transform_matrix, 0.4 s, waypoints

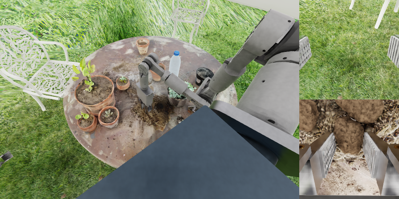R 414 -285 47, -1 -1 -100, -100 0 1, 31. L 602 449 41, 73 2 -68, 2 -100 -1, 81. Base. Head -36 54. Camera 47 -36 777, 46 -35 -82, -59 -81 1
right matrix: -0.004 -1.000 -0.005 0.414 -1.000 0.004 -0.008 -0.285 0.008 0.005 -1.000 0.047; gripper: 0.031
left matrix: 0.680 0.017 0.733 0.602 0.005 -1.000 0.019 0.449 0.733 -0.009 -0.680 0.041; gripper: 0.081
base: 0.000 0.000 0.000
head: -0.620 0.948

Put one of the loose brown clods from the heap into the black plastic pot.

right matrix: -0.010 -1.000 -0.005 0.411 -1.000 0.010 -0.008 -0.385 0.008 0.005 -1.000 0.168; gripper: 0.029
left matrix: 0.680 0.018 0.733 0.602 0.006 -1.000 0.019 0.450 0.733 -0.009 -0.680 0.041
